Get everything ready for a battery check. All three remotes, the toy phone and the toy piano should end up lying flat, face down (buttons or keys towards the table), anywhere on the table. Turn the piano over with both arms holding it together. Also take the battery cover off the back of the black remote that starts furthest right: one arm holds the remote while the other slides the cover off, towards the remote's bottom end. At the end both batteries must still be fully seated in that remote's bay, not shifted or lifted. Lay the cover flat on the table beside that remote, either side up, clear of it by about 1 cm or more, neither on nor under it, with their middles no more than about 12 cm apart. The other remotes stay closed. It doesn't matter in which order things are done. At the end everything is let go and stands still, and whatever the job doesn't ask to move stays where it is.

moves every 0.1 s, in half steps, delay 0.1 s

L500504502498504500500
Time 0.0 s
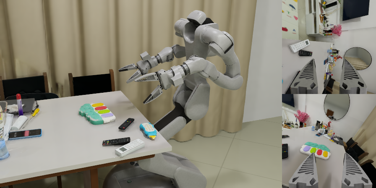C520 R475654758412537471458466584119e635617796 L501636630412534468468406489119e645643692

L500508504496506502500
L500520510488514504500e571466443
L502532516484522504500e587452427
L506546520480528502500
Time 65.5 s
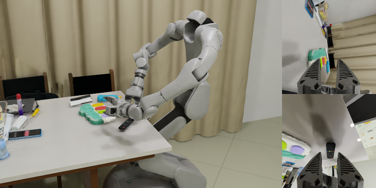C520 R485695687474574438593501462068e526634816 L452671679440517578503403523074e560594609

R506524492
R506518494
R506516496
R504516496
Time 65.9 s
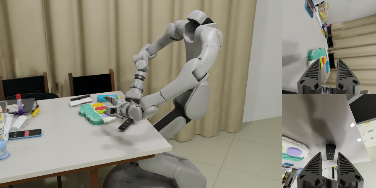C520 R485698686474574438593501462068e527635815 L452671679440517578503403523074e560594609

R506518496
R506516496
R506514496500500498494
R506512498500500498494
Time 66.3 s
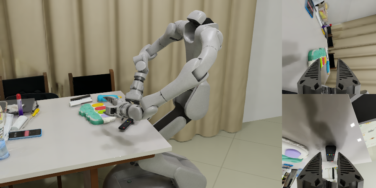C520 R484700685474574438593501462067e527636814 L452671679440517578503403523074e560594609

R506510498500498498488
R508508500500498498488
R504506500502500500488
R504506500502500500488
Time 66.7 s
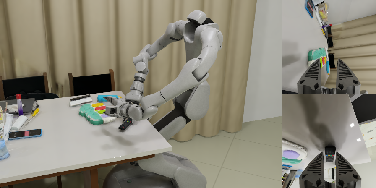C520 R485700685475574438593500463049e527636814 L452671679440517578503403523074e560594609

R506506500500500500488
R504504502500500500488
R502504502500500500488
R504504500500500500494
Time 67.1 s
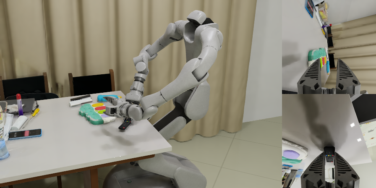C520 R485701685474574438593501462039e527636814 L452671679440517578503403523074e560594609

R504502500500500500494
R504502502500500498494
R504502502502500498504
hold
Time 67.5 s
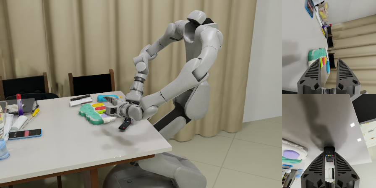C520 R485701685474574438593501462038e527636814 L452671679440517578503403523074e560594609

hold
hold
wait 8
R498492502 L500500498498502502500
R498480502 L502500496496502502500
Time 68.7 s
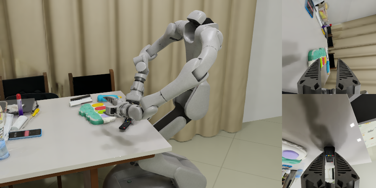C520 R485701685475574438593500462038e527636814 L452671679440517578503403524074e560594609

R496458500498502496500 L506500492490506502500
R490438494494504494500 L510502486486510504500
R488452490492510484500 L510500476482516508500
R490472486490516474500 L512498474480518510500
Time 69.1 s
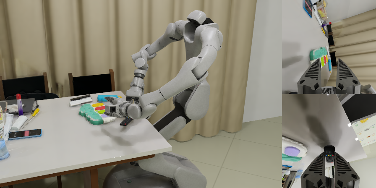C520 R487694685479575437592493461038e525635813 L454672677444521580507405530074e560591609

R488484484488520470500 L510496476478518510500
R488486484488520468500 L512496476476520510500
R490490486488518468500 L510494476476520512500
R488490486488520468500 L508492476478520512500
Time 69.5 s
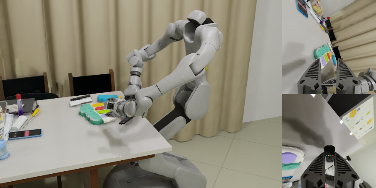C520 R487692682488574434583471452038e524636811 L457672672453531583519412543074e557587610

R492490484485520466500 L510494476478520512500
R490490484488520468500 L510496474478520512500
R490490486488518468500 L508494476478518514500
R488492486488520468500 L506494476478518514500
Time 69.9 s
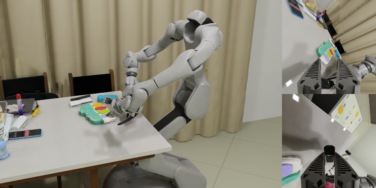C520 R488691680497570429567448446038e525637810 L460673667462540584532421552074e554582611

R488492486487520466500 L510494476478520514500
R490492484487520466500 L510494474478520514500
R488490484487518466500 L508494476478520516494
R488490484485518466500 L508494478478520516494
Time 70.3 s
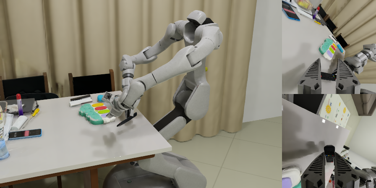C520 R488690677504564423545430444038e526639809 L462673662470550581547434558073e554577611

R484488484488518468500 L508494478480520516495
R486488484487518466500 L510494476480520518500e516486490
R484486484489518466500 L510496476480518518500e520486488
R484488482489518466500 L512496478482518516500
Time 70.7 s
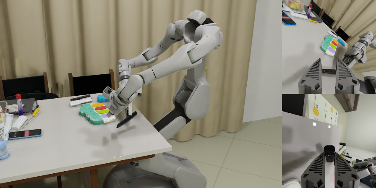C520 R487688674510556417520418447038e527641806 L464673658475559577562449560067e555574610

R482488482489516466500 L510496476480520518500
R484490482489516464500 L508494476480520518500
R484488482489514464500 L510494476482518518500
R484486480489514466500 L510496476482518520500
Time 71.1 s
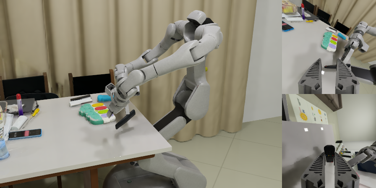C520 R486686670514546412493412453038e528642803 L467673654478566572575464556067e558571608

R484484480489514466500 L510498474482520520500
R484484480489514464500 L508496474484520520500
R480484480491512464500 L508496476484520522500
R480484478491512464500 L512498476484520522500
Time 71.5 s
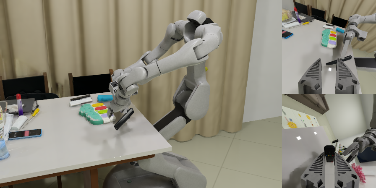C520 R484683667516535408466414461038e528644799 L469673649478572566586482548067e562568606

R480480478489512464500 L508498476486518522500
R480482478489512464500 L508498476486518522500
R480482478489512464500 L508498476488520522500
R480482476491512464500 L508498476488520524500
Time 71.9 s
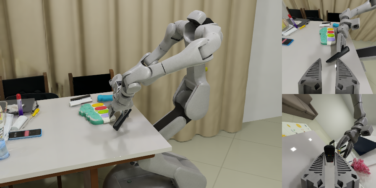C520 R482680663516524404442424471038e528646794 L471673645476575562593500537067e566568604

R480482476491510464500 L508500476488518524500
R480482476489510464500e509512462 L510502478490518524500
R480480476489510466500e509510462 L508502478492520524500
R480480478492508468500 L508502480494518520500
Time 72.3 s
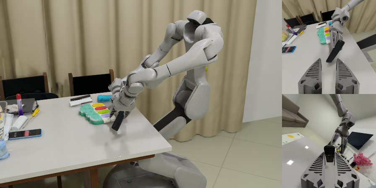C520 R479676658514513402423439481038e529647788 L472673641472575560596518523067e570569602

R484488486494506476500 L504500484496512516500
R484488488496506482500 L500500488498508512500
R486488490496504484500 L500500490498506510500
R488488492496504486500 L500500490498506510500
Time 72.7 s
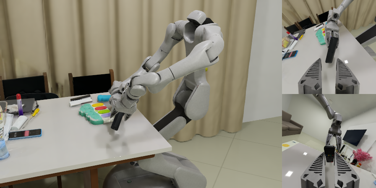C520 R477673655512507401413452486038e531649784 L473673638469573561595528514067e571571602

R488490492496504488500 L500498492498506508500
R488490494496504488500 L500500492498504508500
R490494498498502492500 L500500494
R488494498498502492500 L502500494500504504500
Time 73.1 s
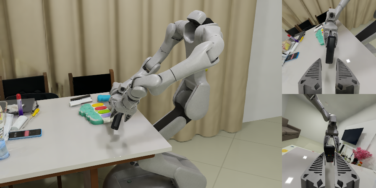C520 R476672653511503401409459488038e531649783 L473673637468572561594533511067e572572602

R486490496498504492500 L500498494500504506500
R486490494498504492500 L500500498500504504500
R490492498
R492496500
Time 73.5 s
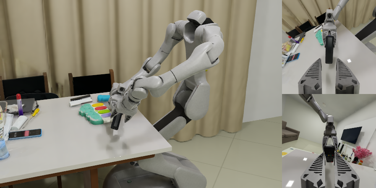C520 R475671653510502401407464490038e532649782 L474673636467571562593535509067e571572602

R492498502
R492496502
R492496502
R496498502
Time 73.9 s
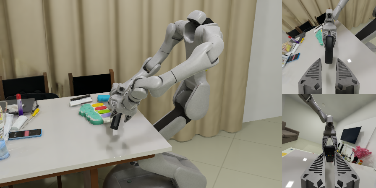C520 R475671653510502400407464490038e532649782 L473673636467571562593536509067e571573602

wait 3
L498502506
L496506514498500500500
L492512524496500502500
L490514528
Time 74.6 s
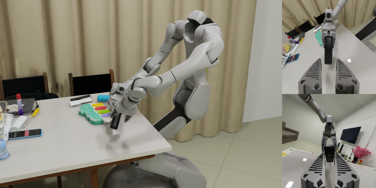C520 R474671653509501400407464491038e532649782 L473674638467572561593536507067e571572602

L494512520
L494512512
L494516512
L494518510
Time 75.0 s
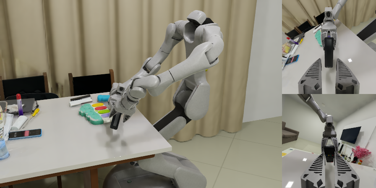C520 R474671653509501400407464491038e532649782 L471676642466572561593537507067e571572602

L496514508
L498512504
L498512504
L498512506
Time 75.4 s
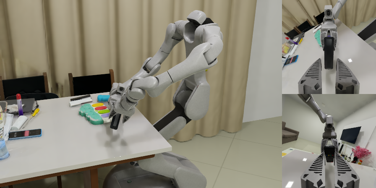C520 R474671653509501400407464491038e532649782 L471678644467572561593537507067e569573602

L496512504
L498510504498498498494
L498510502498498498494
L498504502500498500488
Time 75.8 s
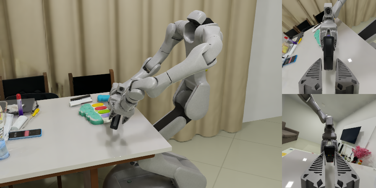C520 R474671653509501400407464491038e532649782 L470679645467573560593536507062e569574603

L498502498500498500488
L500504498500500500488
L500504498500500500488
L502504500500500500488
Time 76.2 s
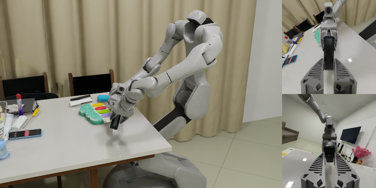C520 R474671653509501400407464491038e532649782 L470680645467573560593537507043e568574603

L502502500500500500488
L502502500500500500488
L500500500500500500494
L500500500500500500494
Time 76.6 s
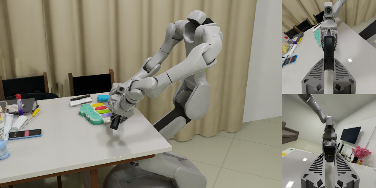C520 R474671653510502400407464490038e532649782 L470680645467573560593537507039e568574603

L500500500500500500494
L500500500500500500504
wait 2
R498498498500500500524
R498498498500500500524
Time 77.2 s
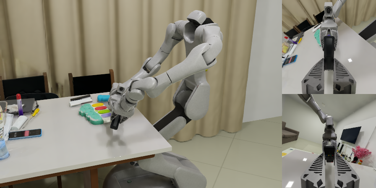C520 R474671653510502400407464491042e532649782 L470680645467573560593537507039e568574603

R500500500500500502517
hold
hold
hold
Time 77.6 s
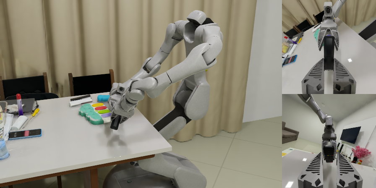C520 R474671653509501400407464491061e532649782 L470680645467573560593536507039e568574603

hold
R500500508 L502500488
R500500516 L502500478
R499500536 L499504462496498496500
R501502552 L495506454492496492500
R499508560504500492500 L487512462482492484500
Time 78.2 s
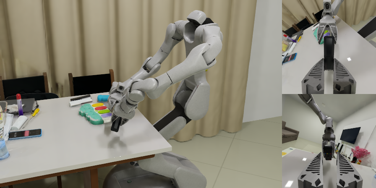C520 R473670657509501400408463491061e532649785 L471681639468575558594535507039e567574603

R499514560510502486500 L482518472474488478500
R499522540518502478496 L484518482470492478500
R502526520522502474500 L484516484468494480500
R502524508522502472500 L486516488466498483500
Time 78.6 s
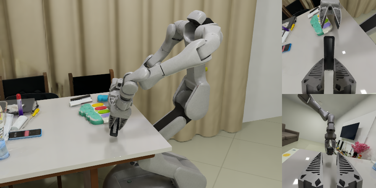C520 R472671666508508401404474490059e533648795 L468686633476588542597523508039e563568606

R500522504522504472500 L488514492466502485500
R498522500522504474500 L492510496464504487500
R498520498522504474500 L494510496464506487500
R496520492524508476500 L494508498464508489500e451486541
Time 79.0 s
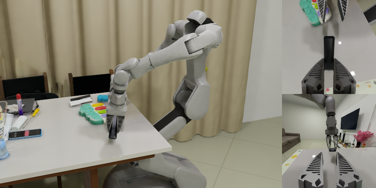C520 R472675666509521403401494490057e532646800 L467689631486597519599513503039e554563612

R498524488526508478500e490496498 L496510498464510489500e451490545
R502530480526512486500e494500490 L498512502464510489500
R500534472526516492500 L500516502464512489500
R506534468524514502500 L496524502470510492500
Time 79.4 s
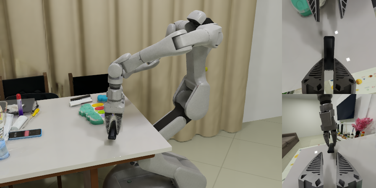C520 R470680663504536407400508499057e530645800 L467692629495600494600505495039e544561621

R508530470520512508500 L496532502476508494500
R508522474514510508500 L500534498480504494500
R510514484508504502500 L502520502490502496500
R510510490504502502500 L502516502e486500522
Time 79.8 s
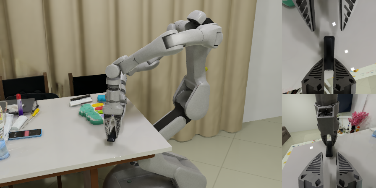C520 R470685658495547412400504508057e530646798 L466697629498598479599500489039e536563630

R506508492 L502516496e490500516
R510510494504500502500 L494512502
R510512496 L496512502
R508508496504502500500 L502514502
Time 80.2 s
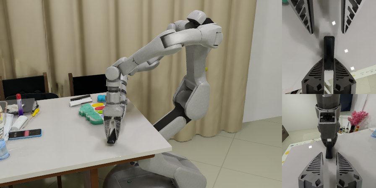C520 R470686657493549413400501509057e530646797 L466700629498597478599500489039e535564633

R506508496 L502514502
R510510496502500502500 L502514502
R510510496 L502514502
R510508496 L502510502
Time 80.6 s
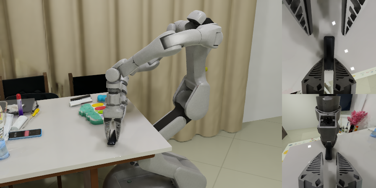C520 R470687657491550414401500511057e530646796 L466702629498598478599500489039e534565633

R510506498 L500506502e494498510
R508506498 Le494496510
R508506498 L496498502
R508506500
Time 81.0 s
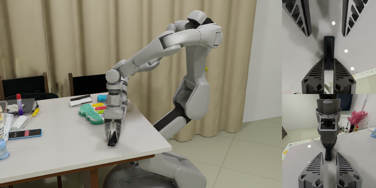C520 R470687656491550414401500510057e530646796 L467703629498597478599499489039e534565634

R504504500
R504504500
R502504500
hold
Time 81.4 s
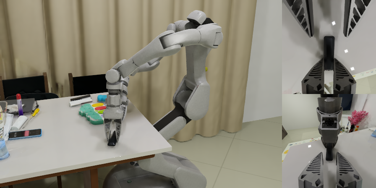C520 R471687656491550414401500510057e531647796 L466703629498598478599500489039e534565634

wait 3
R500508494
R500514486
R498524474
R494526468
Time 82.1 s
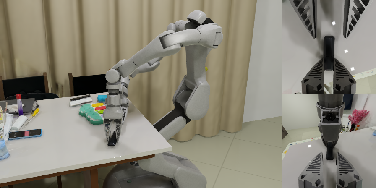C520 R471691655492550414400500510057e531647794 L466703629498598478599500489039e534565634

R494518474
R492514480
R494516484
R494514486
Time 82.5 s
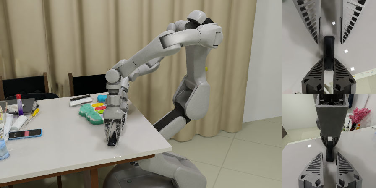C520 R471696650492550414400500510057e531648790 L466703629498598478599500489039e534565634

R494508488
R494506490
R496504492
R496504492
